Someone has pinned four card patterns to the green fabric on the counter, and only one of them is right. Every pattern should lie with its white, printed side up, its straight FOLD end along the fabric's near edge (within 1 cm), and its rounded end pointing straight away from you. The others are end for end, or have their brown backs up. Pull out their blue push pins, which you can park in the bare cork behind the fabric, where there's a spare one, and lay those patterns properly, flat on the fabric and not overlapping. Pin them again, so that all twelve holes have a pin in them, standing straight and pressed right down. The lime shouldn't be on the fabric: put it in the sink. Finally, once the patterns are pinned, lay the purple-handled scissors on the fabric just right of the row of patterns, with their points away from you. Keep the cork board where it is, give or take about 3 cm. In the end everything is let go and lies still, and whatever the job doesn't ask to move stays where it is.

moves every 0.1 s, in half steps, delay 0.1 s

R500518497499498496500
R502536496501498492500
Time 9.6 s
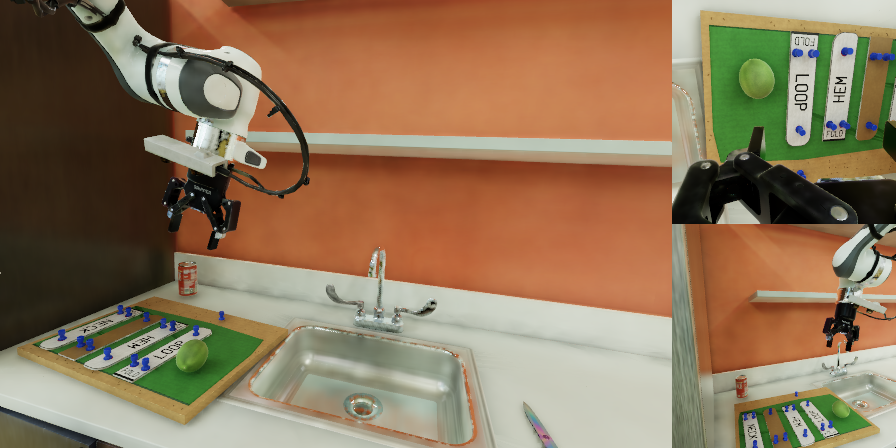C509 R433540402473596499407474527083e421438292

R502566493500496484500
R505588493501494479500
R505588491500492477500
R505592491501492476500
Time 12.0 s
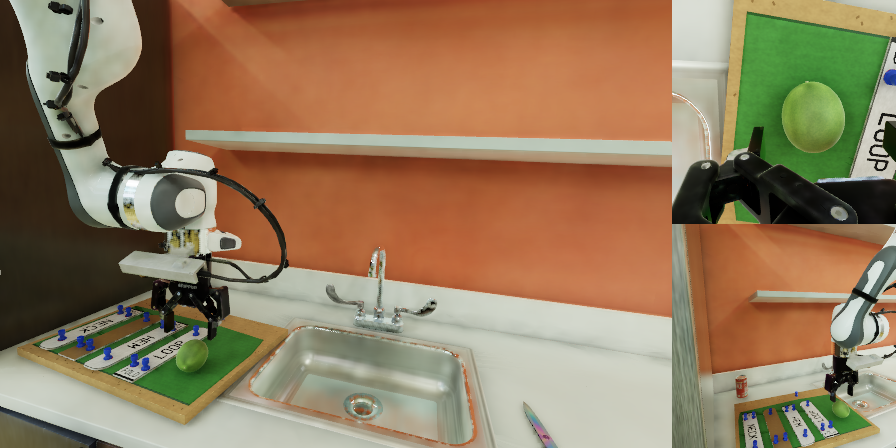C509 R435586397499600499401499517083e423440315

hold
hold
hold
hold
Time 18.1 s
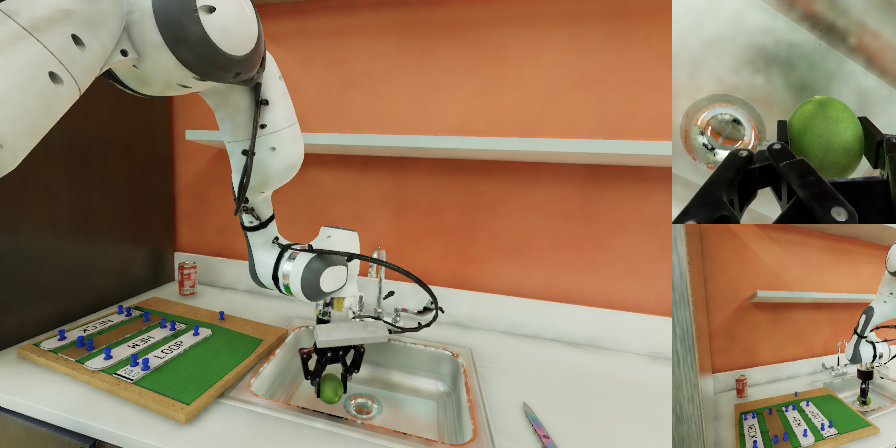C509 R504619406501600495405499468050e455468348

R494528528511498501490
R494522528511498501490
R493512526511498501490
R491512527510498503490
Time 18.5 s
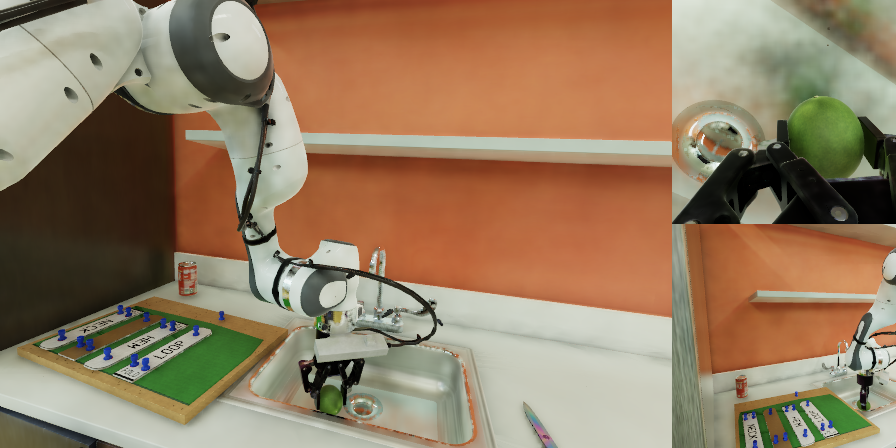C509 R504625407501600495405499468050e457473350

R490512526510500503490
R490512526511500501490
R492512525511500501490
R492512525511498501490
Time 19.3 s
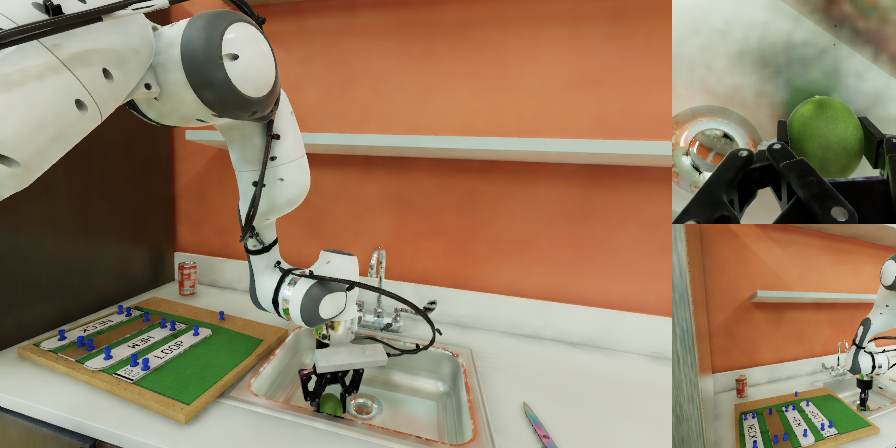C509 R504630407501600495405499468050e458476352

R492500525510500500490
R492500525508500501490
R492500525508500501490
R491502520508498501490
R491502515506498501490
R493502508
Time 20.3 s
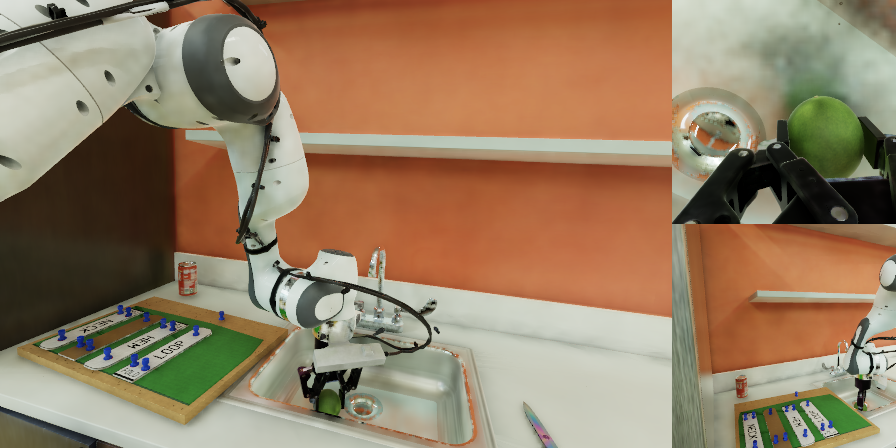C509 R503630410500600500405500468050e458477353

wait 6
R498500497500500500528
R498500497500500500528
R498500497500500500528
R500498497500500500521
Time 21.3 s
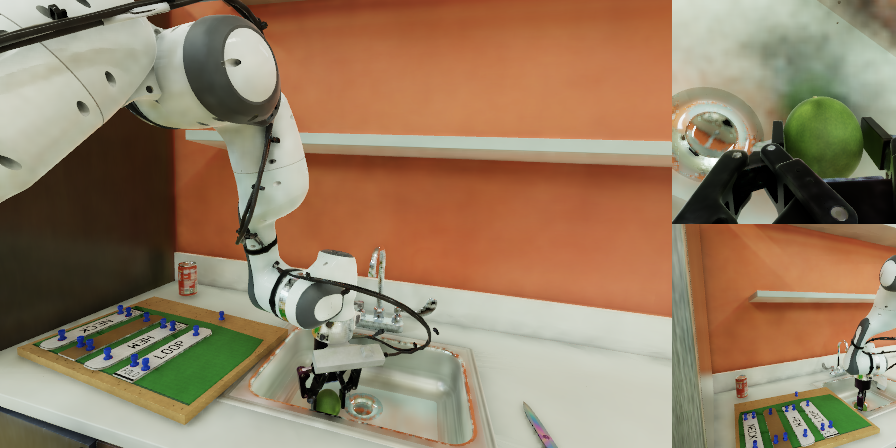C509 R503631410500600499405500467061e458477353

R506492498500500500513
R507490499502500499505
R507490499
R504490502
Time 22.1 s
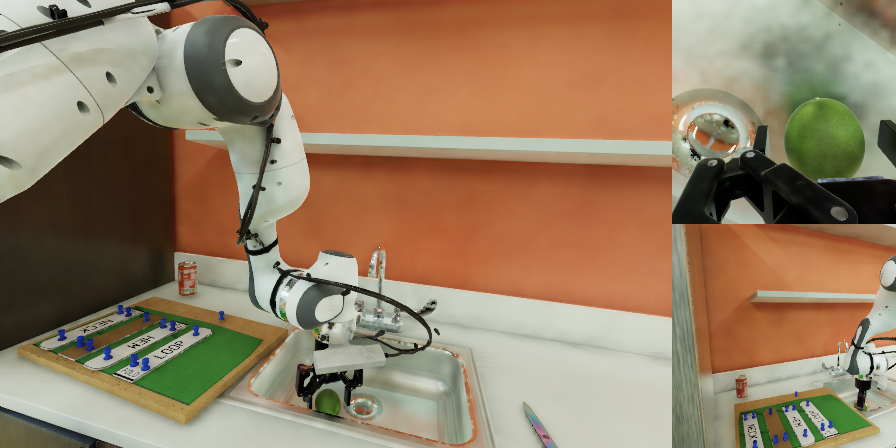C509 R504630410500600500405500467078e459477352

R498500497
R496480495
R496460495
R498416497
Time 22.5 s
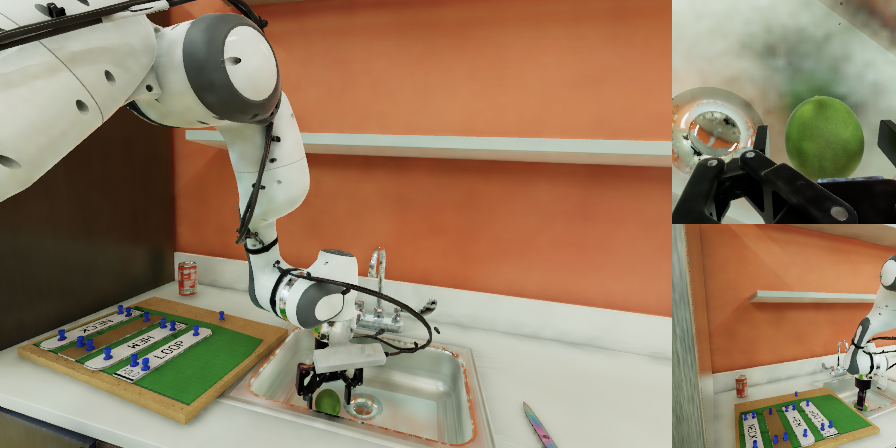C509 R504630410500600500405500467078e458476352

R496380495
R494352492
R492336486
R489330480494500502500
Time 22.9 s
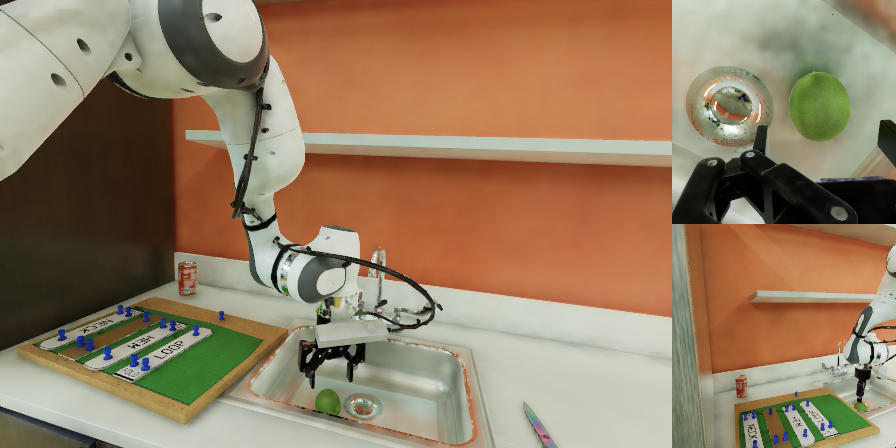C509 R504612413501600503405501467078e454465345

R487332477493500501500
R462370474492496499500
R438406473492494499500
R419440472492492499500
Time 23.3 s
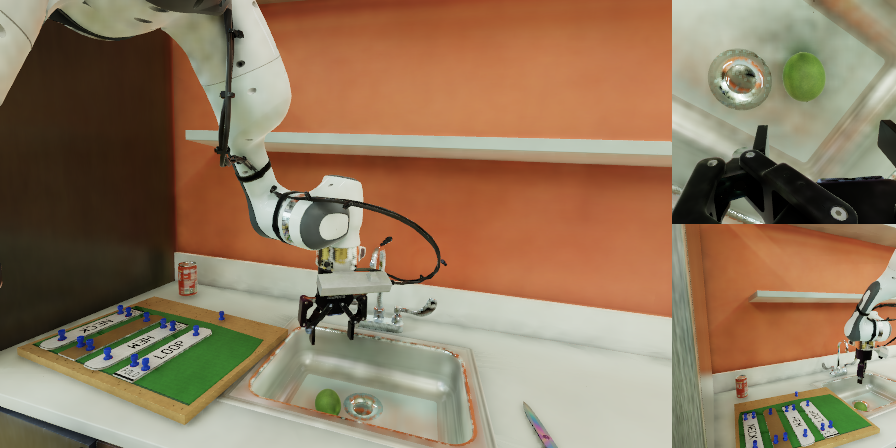C509 R501589412499600504406501466078e446454335

R406470472490492497468
R403486475490492497468
R402494476492490496470
R427496482495494497480
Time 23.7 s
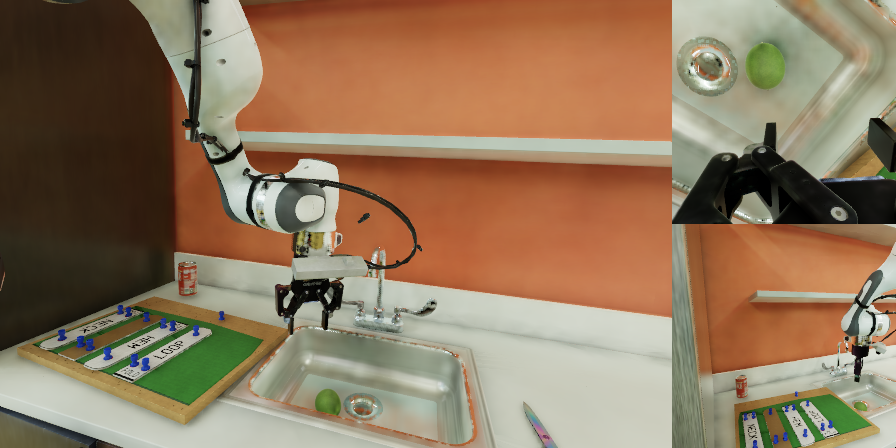C509 R488586410499600502408499461062e440449330

R431494484496494495488
R430494489498494494500
R420494490498492494500
R437494494498494494500
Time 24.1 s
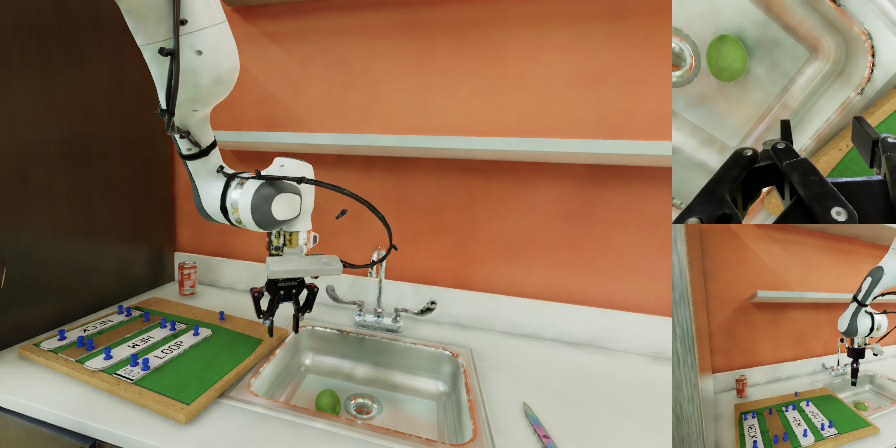C509 R475586408498600500411498455046e436446327

R431494494501494494500
R429494495501494494500
R418494494501492494500
R435494496501496494500
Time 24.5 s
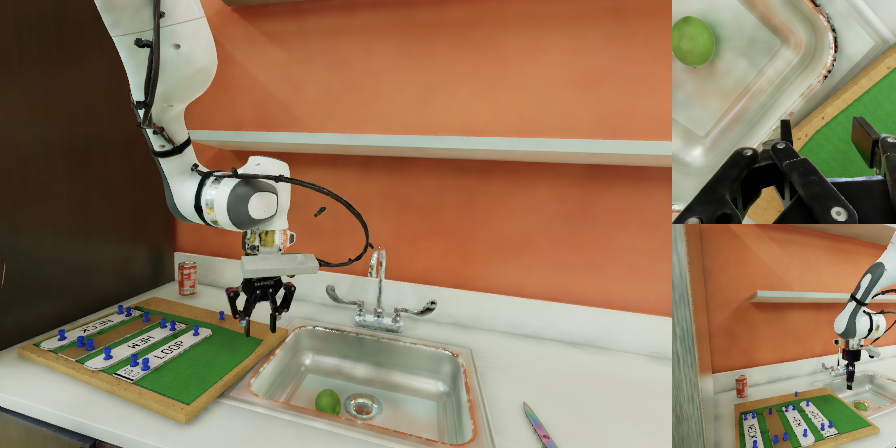C509 R463586407497600500413498451046e432444325

R432494495499494493500
R429494495499494493500
R419494495501492494500
R435494498501494494500
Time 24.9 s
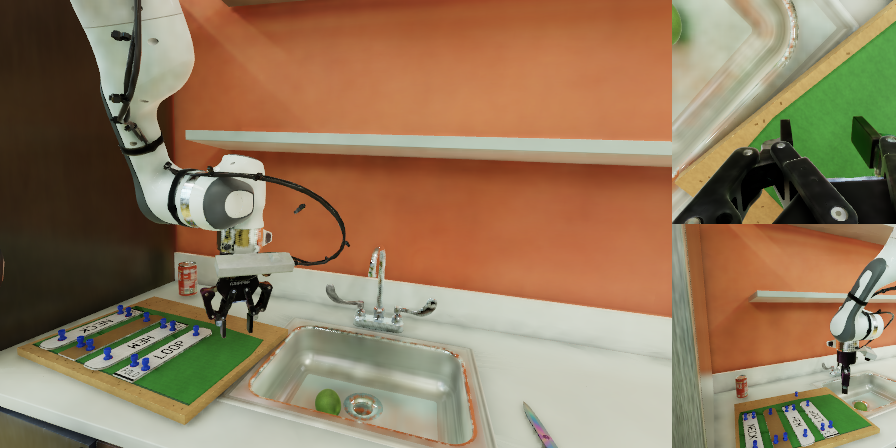C509 R451587406498600499416498446046e429443323

R432492498501494494500
R429492498501494494500
R419494498502492493500
R436494500502496493500
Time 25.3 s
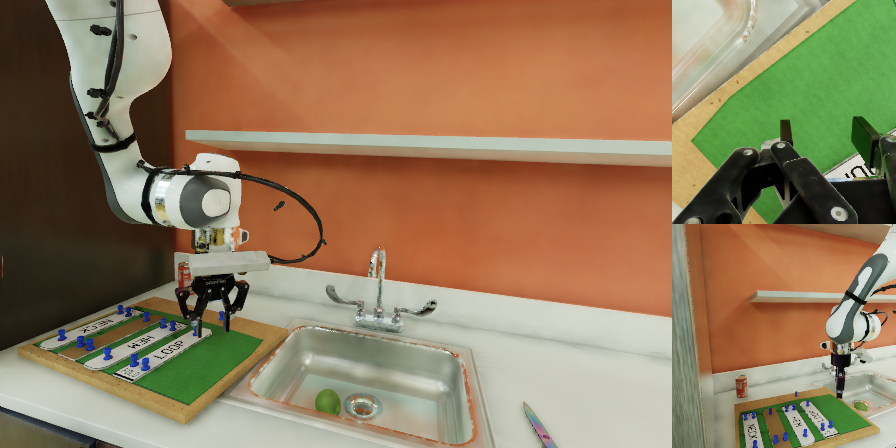C509 R439586405498600499419498442046e426442321

R432494501503494495500
R429494501502494496500
R418494499502492496500
R433494502502496496500
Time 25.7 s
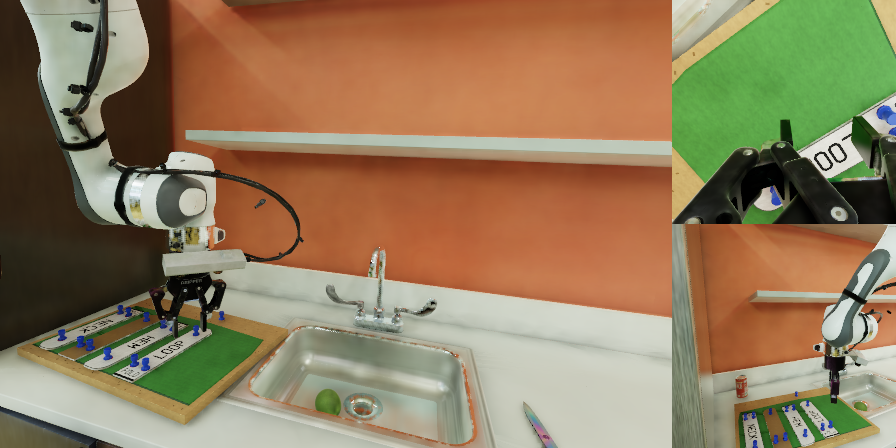C509 R430586404498600499421498439046e423442319

R427494502502496496500
R424494501502494496500
R414494502502492496500
R433494502502494496500
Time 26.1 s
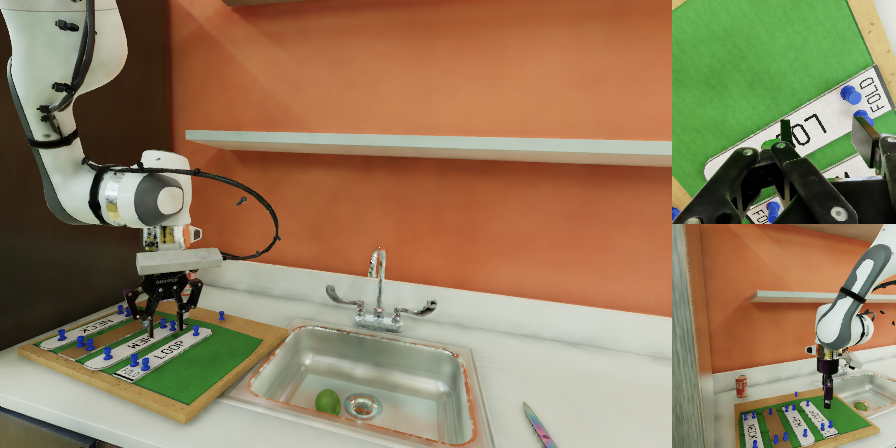C509 R416586403498600498425498434046e420441319

R428494503503494495500
R426494503503494495500
R414494502503494495500
R431494504502496496500
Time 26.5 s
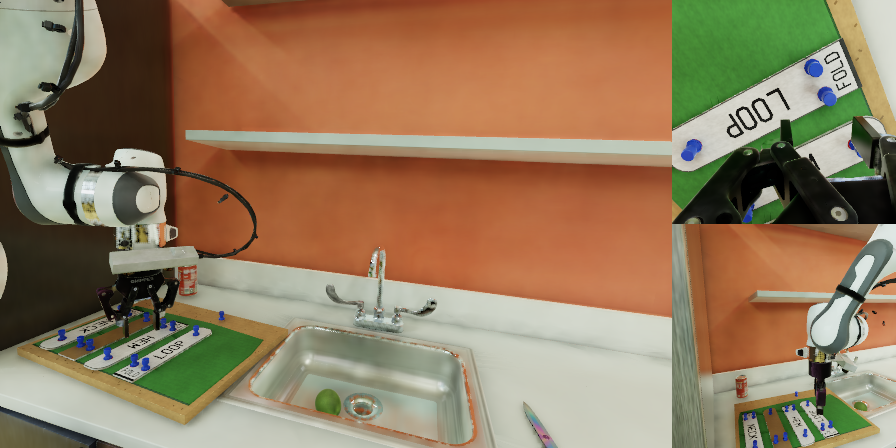C509 R405586402499600498428498431046e418441318

R430502505503494498500
R433510505503494498500
R443512509
R453528509
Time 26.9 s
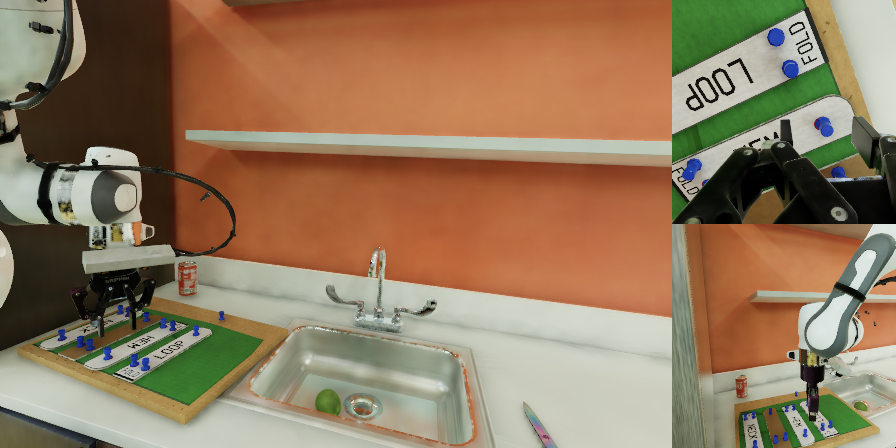C509 R395586400499600499431499427046e416441319

R465540510502500496500
R477538513
R486542514
R490540516
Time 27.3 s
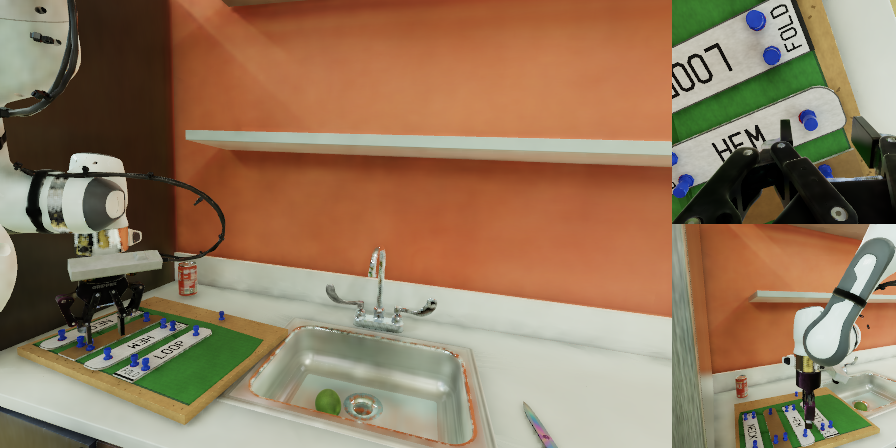C509 R391590400500600499432499427046e415442321

R491538517
R494534518
R495532519
R498528520
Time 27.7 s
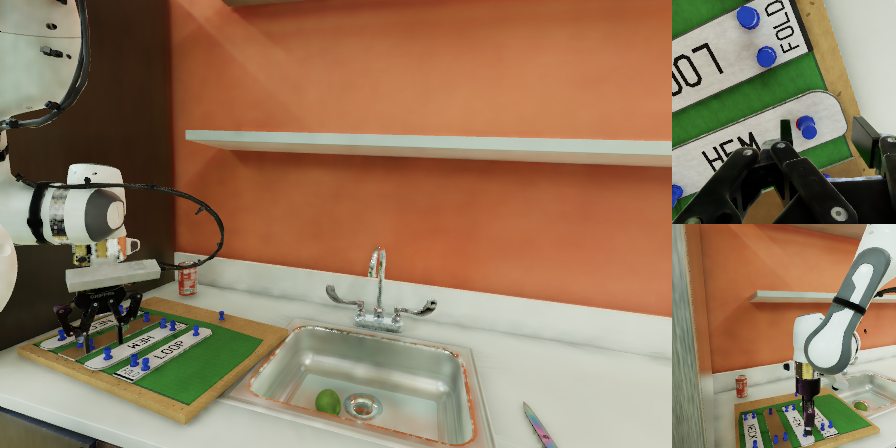C509 R391594399500600499432499426046e415444326

R496524521
R496524521
R496524521
R495520522
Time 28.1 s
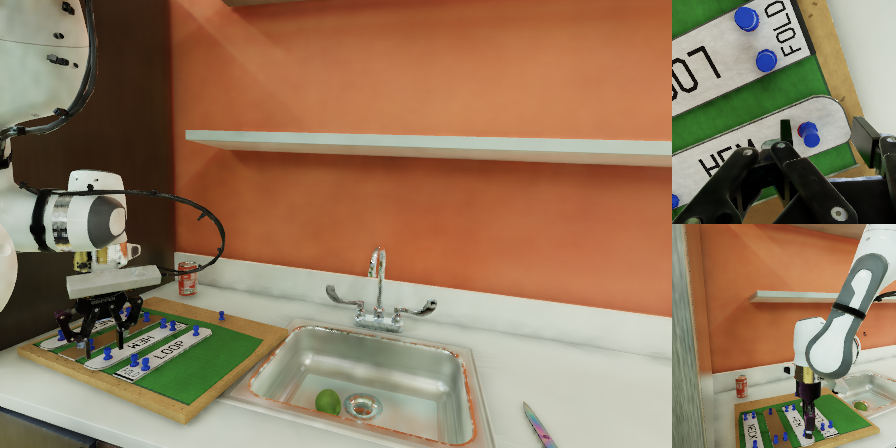C509 R391597399500600499432499426046e415445328

R495516522
R495512522
R495508522
R495508522
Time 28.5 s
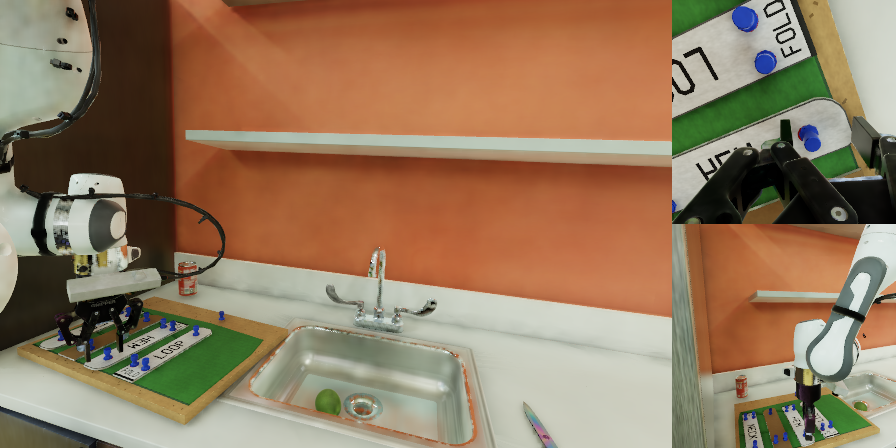C509 R391598400500600499432499427046e415445329

R495508519
R497508512
R498506507
hold
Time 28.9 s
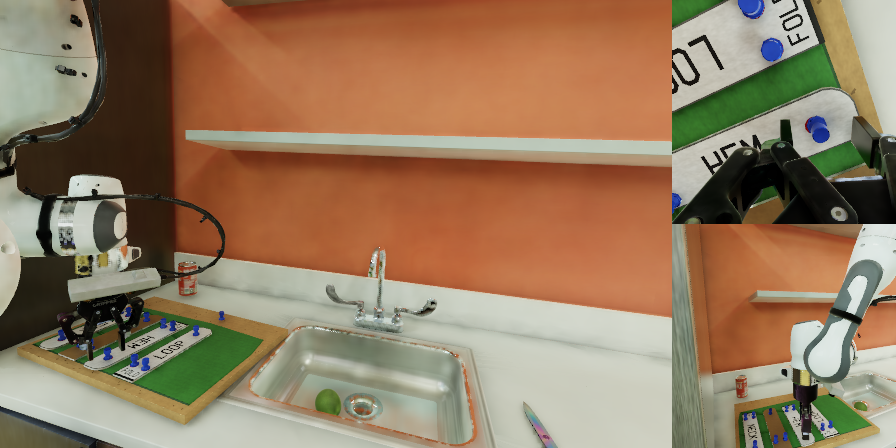C509 R390599402501600500431500427046e415446331

hold
R500496497
R500496497
R500496497
R500496497
R502496496
R502496496
R502496496
R502496496
R502496496500498500460
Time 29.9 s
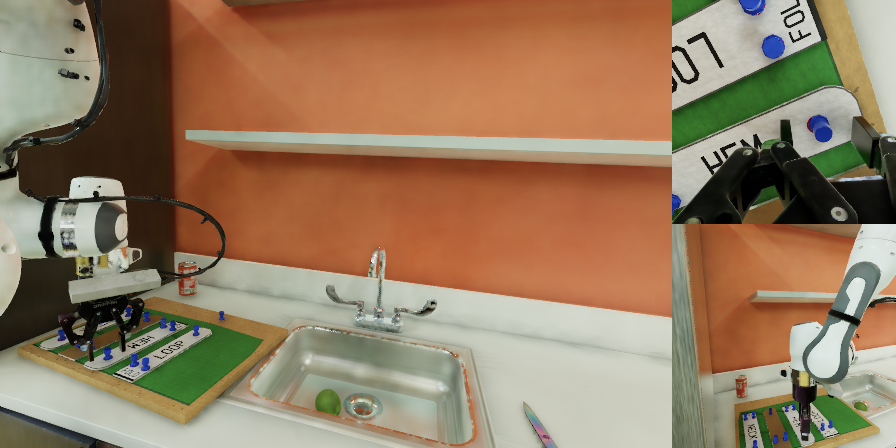C509 R390599402501600500431500427046e415447332

R502496496500498500460
R502496496500498500460
R502498496500498500466
R500498497500498500474
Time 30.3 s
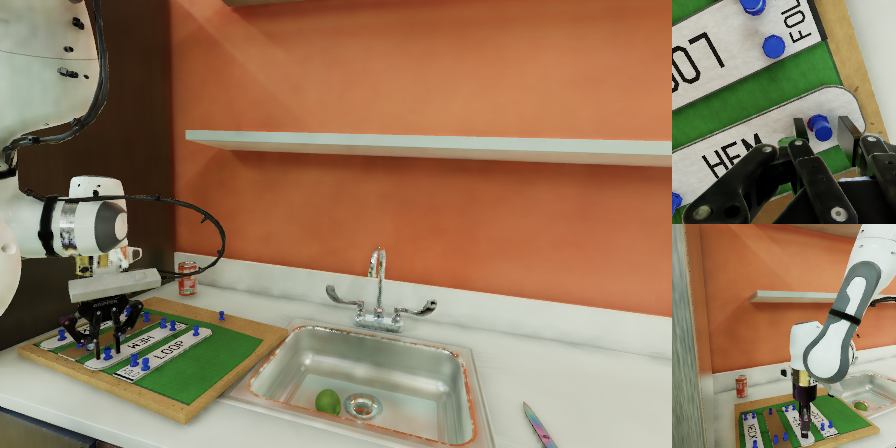C509 R390599402501600500431500427021e415447331

R500500497500498500483
R500500500498498501487
R500500500498498501487
R500500500498500501487
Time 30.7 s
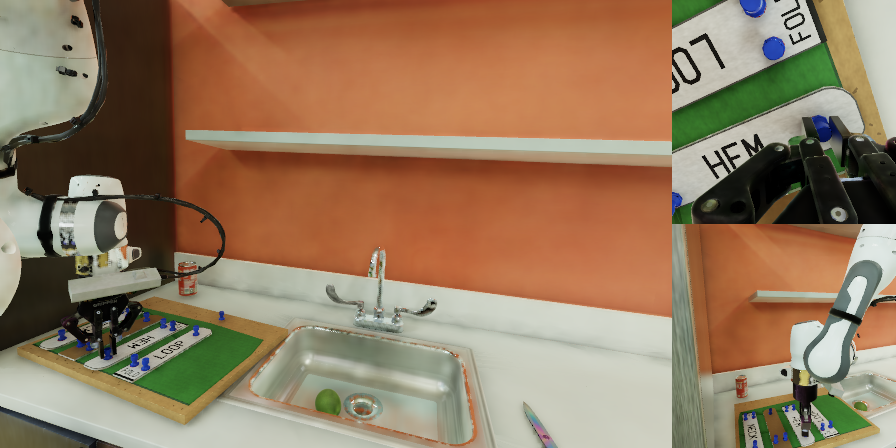C509 R390599402501600500432501427012e415446331

hold
hold
hold
hold
R500488500
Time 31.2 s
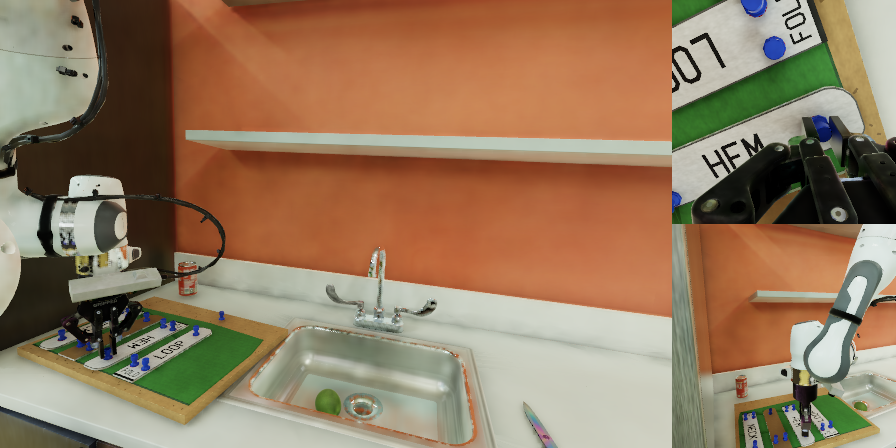C509 R390599402501600500432500427012e415446331

R500474500
R500458500
R502444499
R502436499
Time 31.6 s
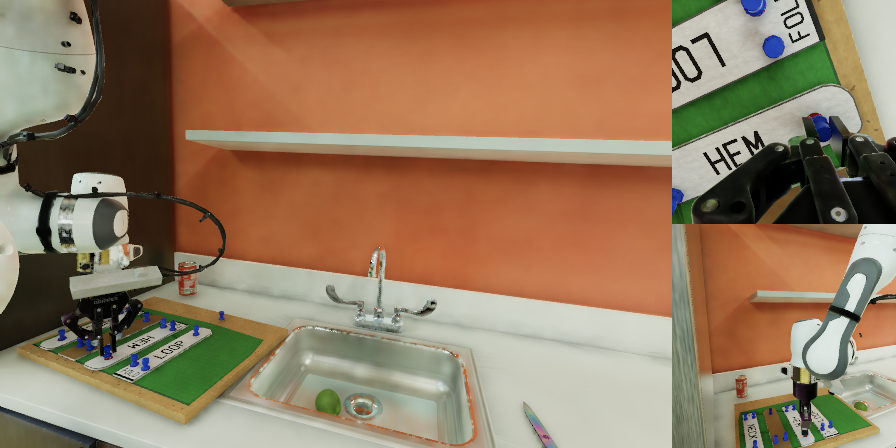C509 R390597402499600500432499427012e415445329

R502436496
R505444509
R509454524
R514470550
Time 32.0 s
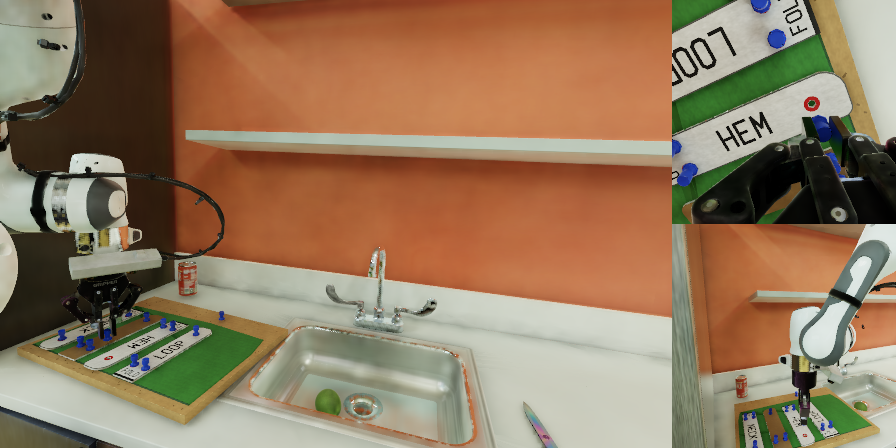C509 R390587404500600501432501427012e415443323

R517484576
R519494595
R520506605
R520514612
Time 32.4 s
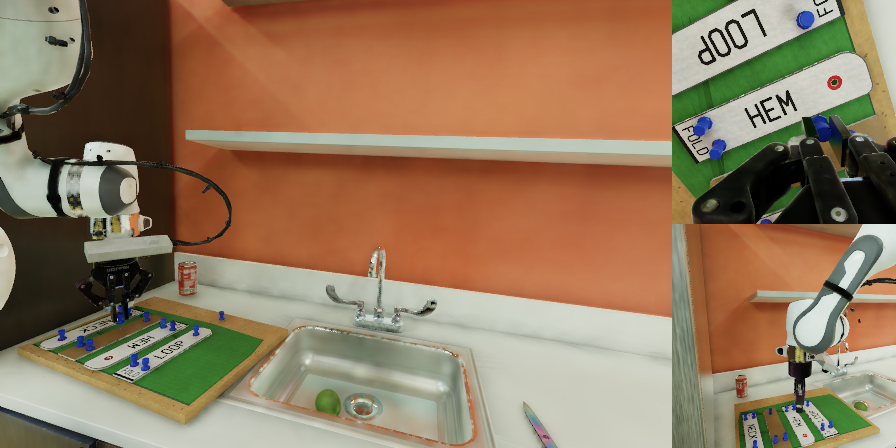C509 R392583412499600502431501427012e416443324

R523520615496498498490
R520522592
R521522593
R522520595496498495490
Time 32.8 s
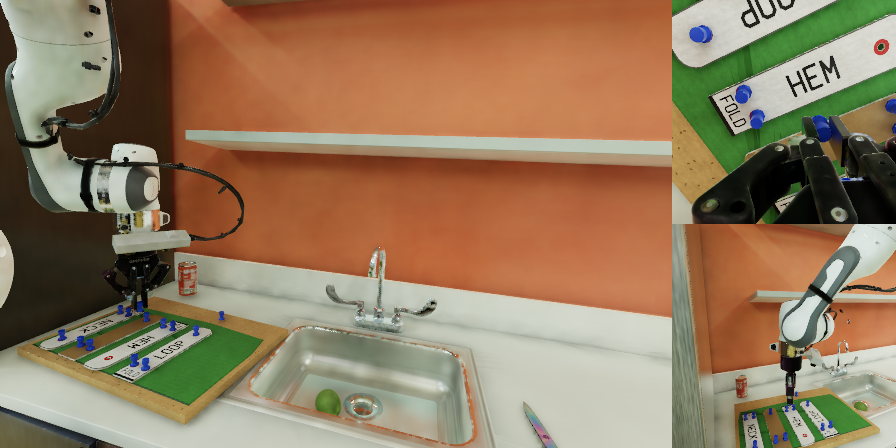C509 R395583426498600502431500428012e418447333

R525516605496498495490
R524516588498498494490
R525520592496498495490
R525522595495498494490
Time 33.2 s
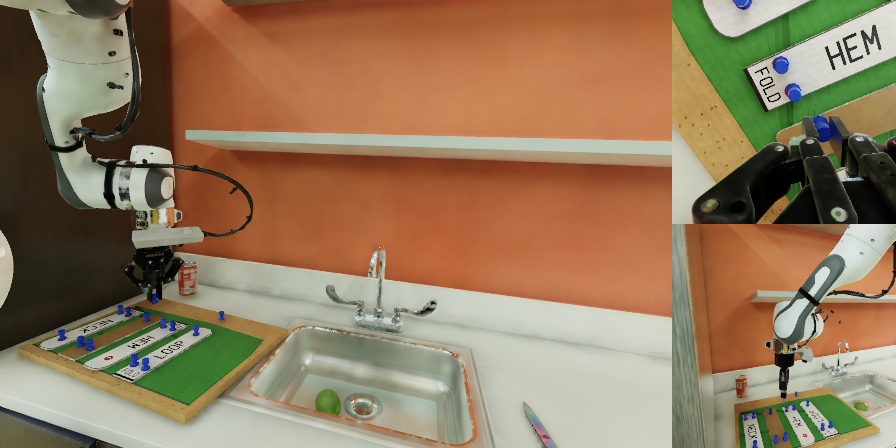C509 R396583437497600502431500427012e419451340

R527520604495498494490
R524522588497498493490
R525524592498498494490
R526524597498498494490
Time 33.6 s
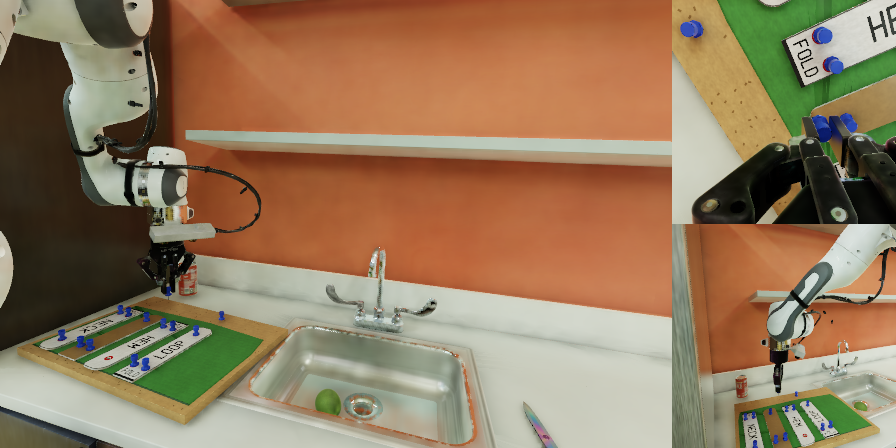C509 R399583449497600502431500427012e420457347

R527524601497498493490
R526536594497498493490
R525548582497500493490
R519566556497500493490
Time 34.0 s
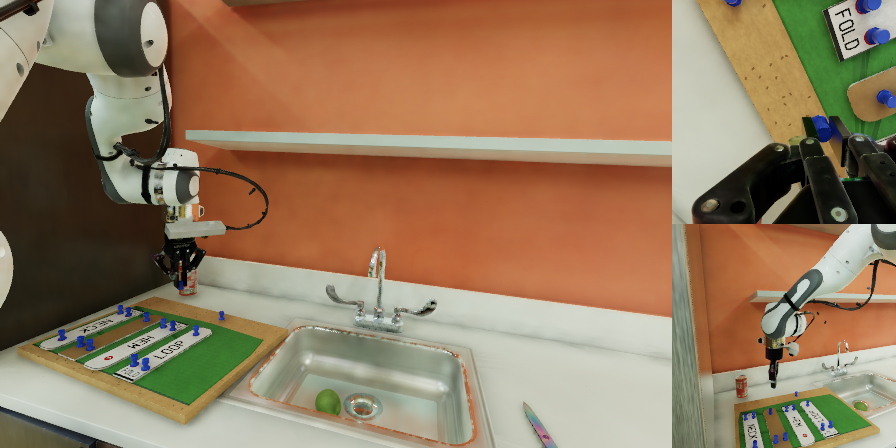C509 R401583461497600503431500427012e421463354

R515578534497498493490
R511572520497498493490
R508562517498498491490
R509548518501498492490
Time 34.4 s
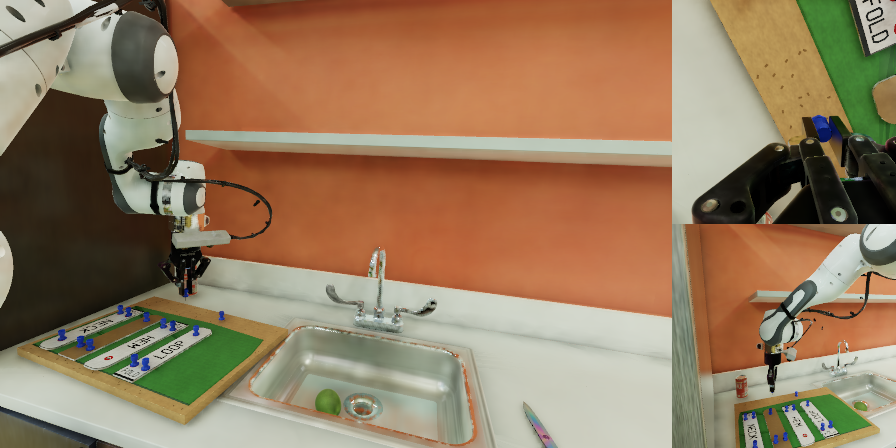C509 R402590463496600501431498428012e421468358

R509540521501498492490
R509534521503498490490
R509530521503498490490
R508528519504498492490
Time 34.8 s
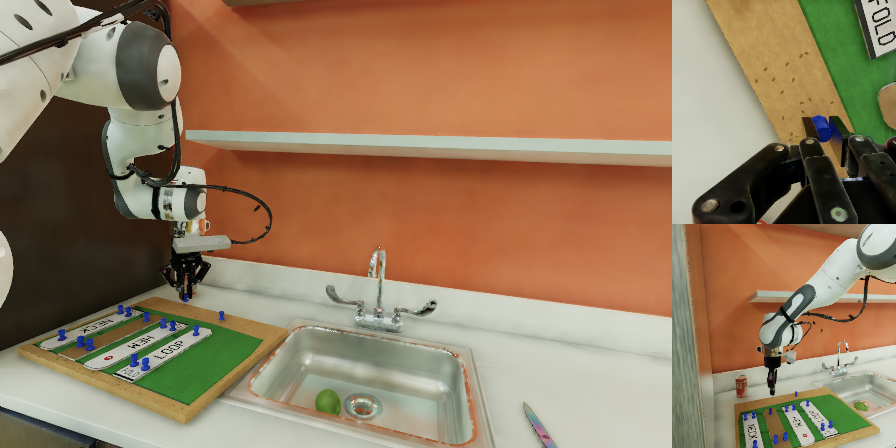C509 R402593463497600500431497427012e421470360

R508526519504498492490
R508526519504498492490
R509526518504498492490
R505526516502500493490
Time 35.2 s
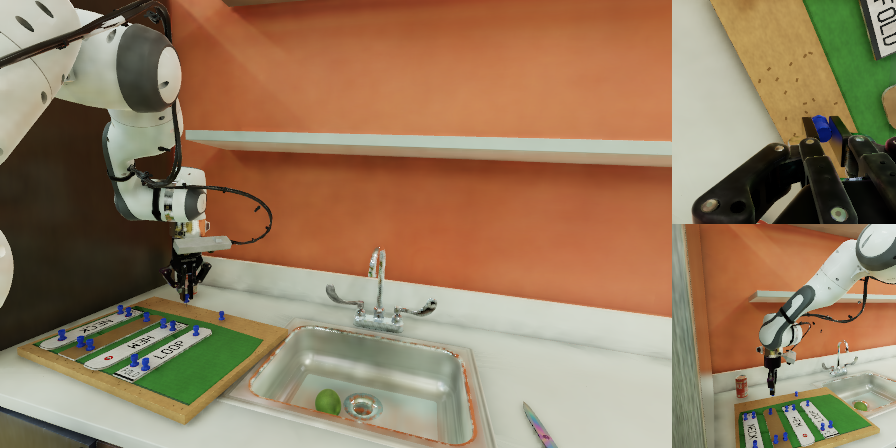C509 R403594464498600501432499427012e421471361

R502520512
R501512507
R501502504
R501498502
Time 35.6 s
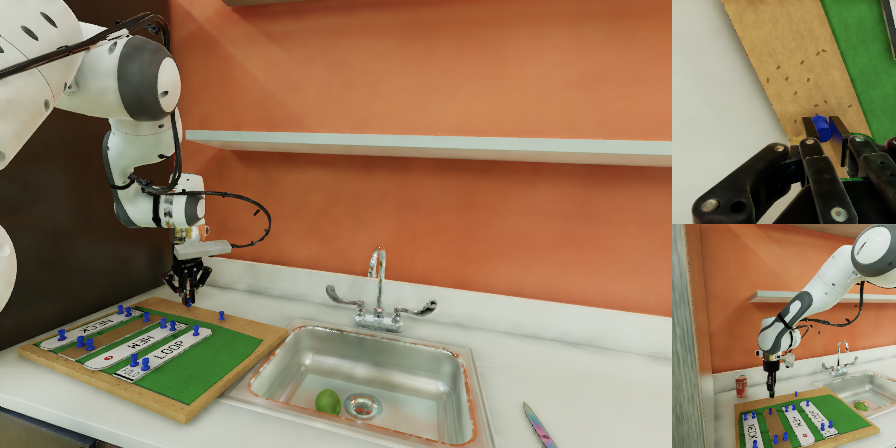C509 R403598465500600501432501426012e420474362

R503496500
R504496499
R504496499
R503500500
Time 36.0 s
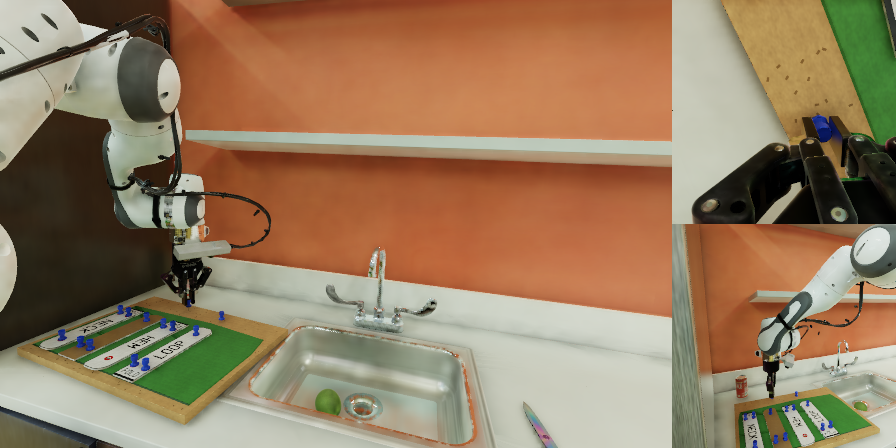C509 R403598465500600501432501427012e420474362

R504504502
R504510502
R504516502
R502520503
R502522503
R502524503
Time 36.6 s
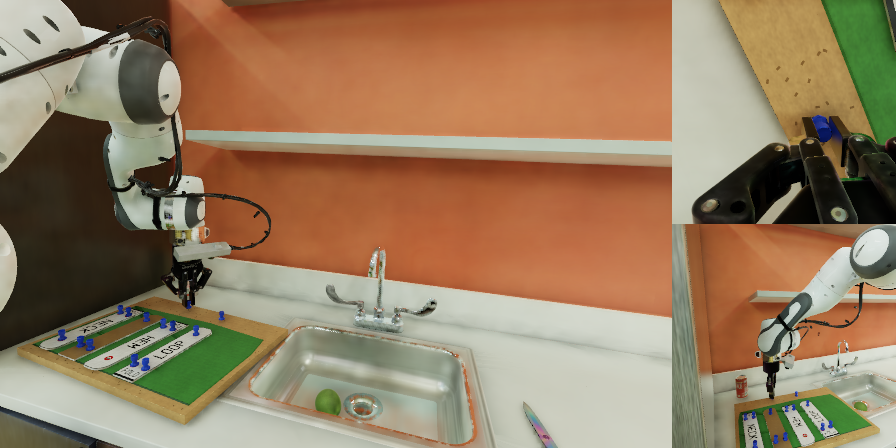C509 R403599465500600501432500427012e420474363

R502524503
R502520503
R502514503
R502514503
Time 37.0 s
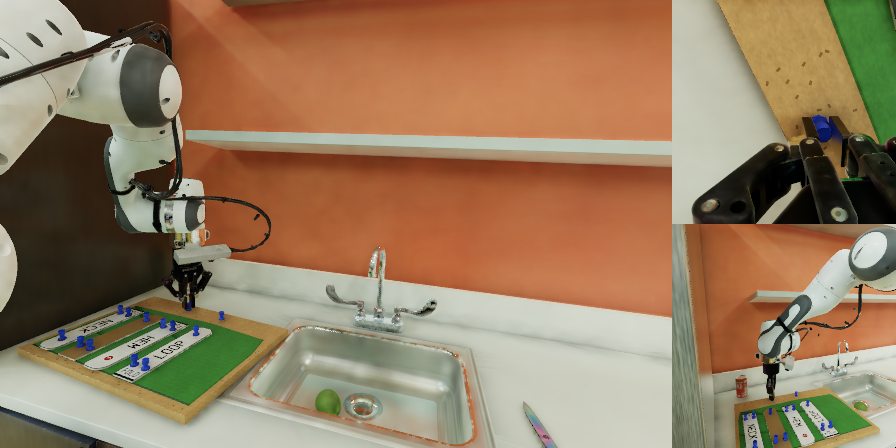C509 R403600465500600501432500427012e420475363

R502514503
R502514503
R502514503
R502514503
R502514503
R502514503
R502514503
R502514503
R502514503
R502514503
R501508502
R500500500
R500500500500500500533
R500500500500500500533
R500500500500500500533
R499498498500500500524
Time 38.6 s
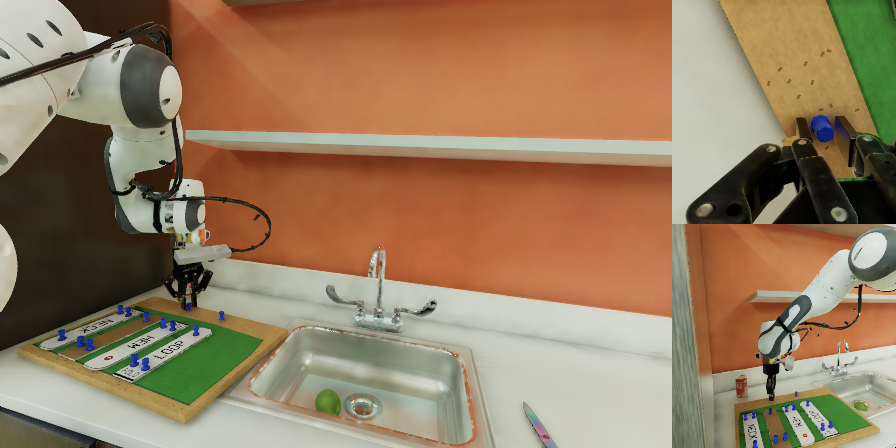C509 R403601466500600501432501427029e420476364

R498496497500500500516
R498496497500500500508
R499496496
R499496496
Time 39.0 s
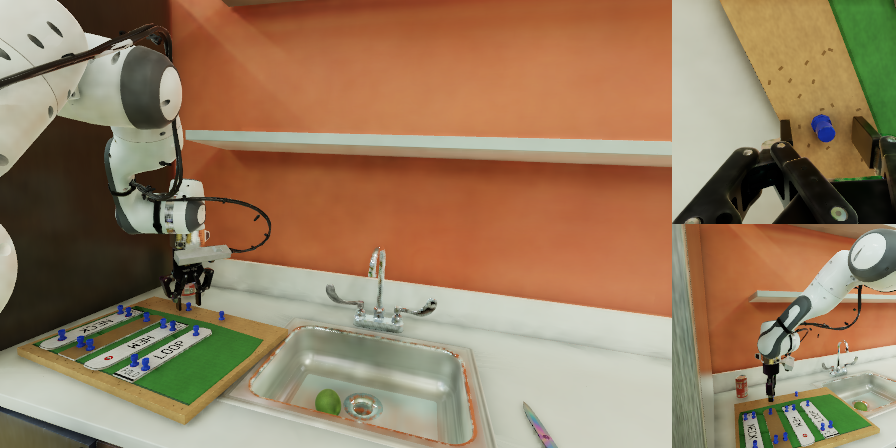C509 R403601466500600501432501427046e420476364

R501496494
R501496494
R501496494
R501496494
R501496494
R501476494
R501458494
R503440469
R508430440
R512446406
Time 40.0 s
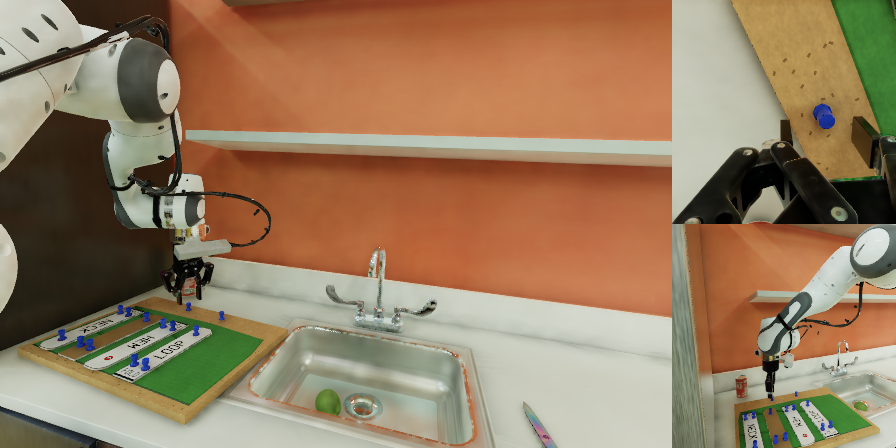C509 R403595466501600503432503427046e420472361

R516464385493500501500
R518482378494500502500
R515492378
R515496381
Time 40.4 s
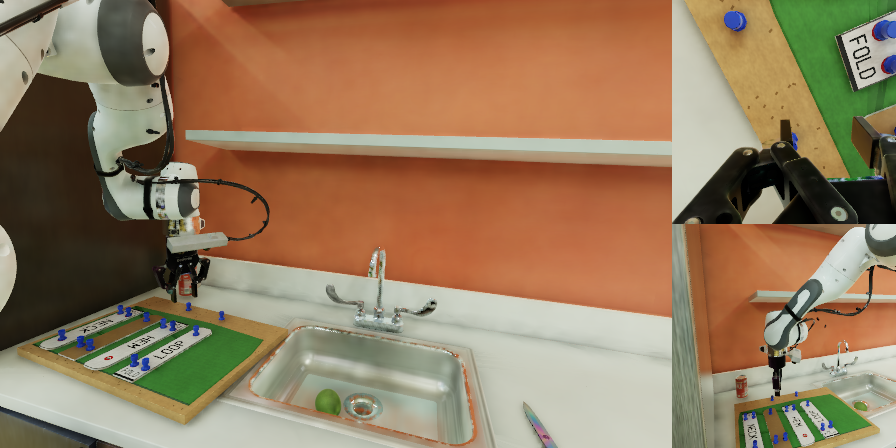C509 R405591452503600501432502427046e420462353

R510496387
R505492417499502506500
R501498430499502506500
R498504443499502506500
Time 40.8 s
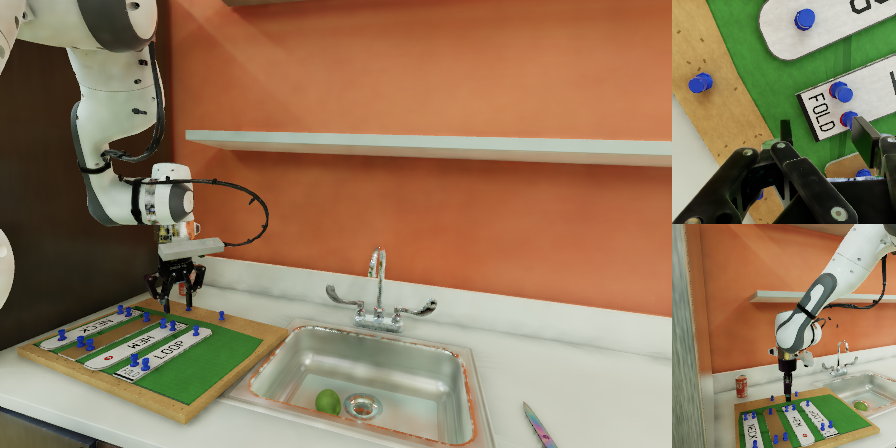C509 R408591439503600500432502426046e420456346

R498508453498502507500
R495516468498502507500
R495520484501502507500
R492520493501502507500
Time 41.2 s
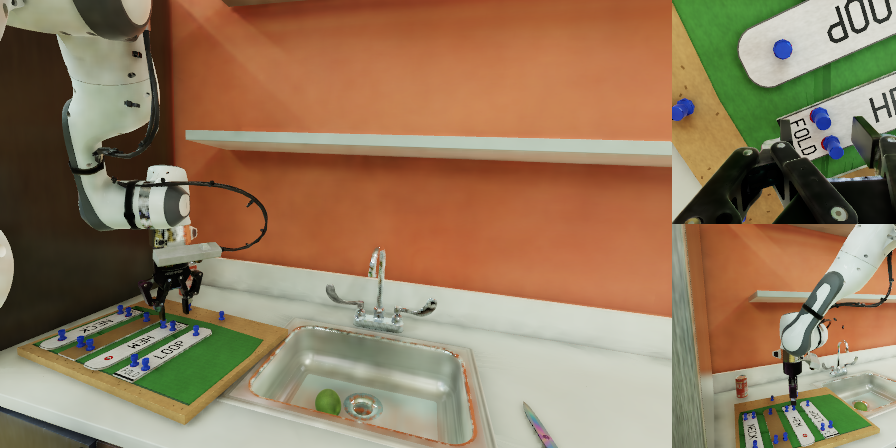C509 R408593434503600499432502426046e420454344

R493522498501502507500
R493524501499502506500
R494526502499502506500
R494528505499502506500
